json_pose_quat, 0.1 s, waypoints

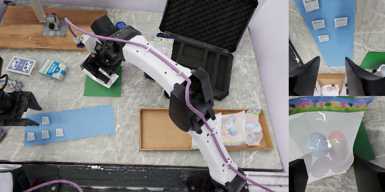R 393 89 48, 13 46 -88, 90 -42 -8, 69. L 203 284 103, -1 -7 -100, 100 2 -1, 46. Camera 13 4 707, 41 -9 -91, 0 -100 9
{"right": {"position": [0.393, 0.089, 0.048], "rotation": [0.164, -0.823, -0.513, -0.182], "gripper": 0.069}, "left": {"position": [0.203, 0.284, 0.103], "rotation": [0.023, 0.700, 0.713, -0.028], "gripper": 0.046}}

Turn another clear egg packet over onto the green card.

{"right": {"position": [0.391, 0.090, 0.036], "rotation": [0.182, -0.821, -0.512, -0.172], "gripper": 0.062}, "left": {"position": [0.202, 0.283, 0.103], "rotation": [0.027, 0.701, 0.711, -0.033], "gripper": 0.047}}
